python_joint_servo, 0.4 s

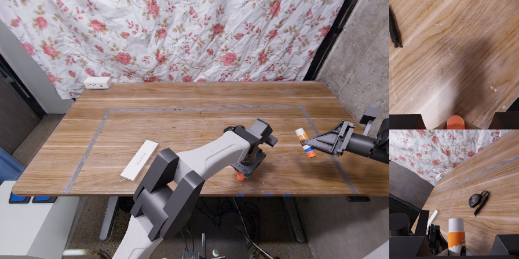R joints -36 106 76 -33 -77 -13, 383 -326 175, 66 73 -21, 38 -55 -74, 23. L joints -46 135 113 -43 0 0, 357 -129 40, 30 -32 -90, -72 -69 0, 23. Camera 14 40 643, 69 0 -73, -1 -100 -1
right.servo_j([-0.622, 1.856, 1.331, -0.569, -1.336, -0.227])
right.gripper.move(0.023)
left.servo_j([-0.811, 2.348, 1.976, -0.753, 0.002, -0.007])
left.gripper.move(0.023)

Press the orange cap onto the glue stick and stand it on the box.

right.servo_j([-0.451, 1.849, 1.316, -0.589, -1.338, -0.257])
right.gripper.move(0.000)
left.servo_j([-0.574, 2.252, 1.979, -1.025, 0.324, -0.050])
left.gripper.move(0.000)
